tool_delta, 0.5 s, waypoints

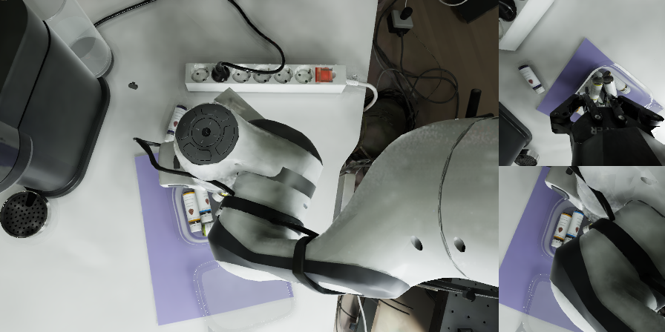R -43 757 120, 1 100 0, 73 0 -69, 33. Camera 798, 0 98 20, 100 0 0

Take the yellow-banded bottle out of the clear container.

R500503502500499500467
